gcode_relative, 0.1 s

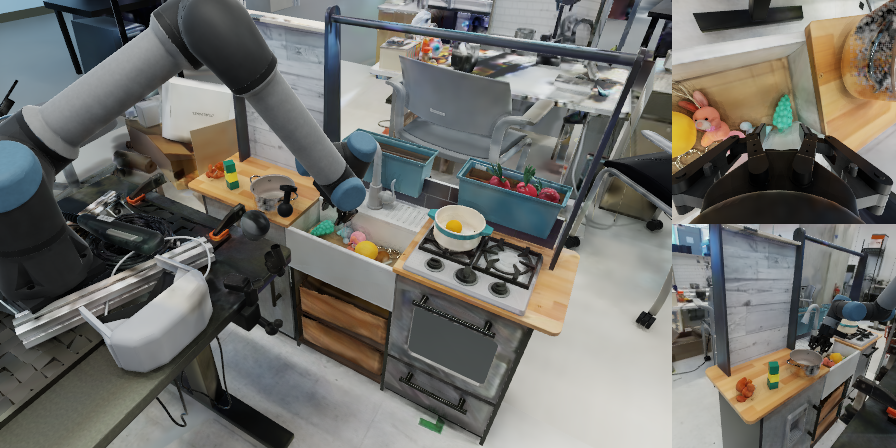R 663 -179 -13, 9 37 -93, 25 89 38, 52. Camera -203 -747 758, 66 43 -62, 54 -84 0

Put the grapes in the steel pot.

G91 G1 X-0.1 Y-0.2 Z-3.1 A0.0 B0.0 C0.0 S52.3
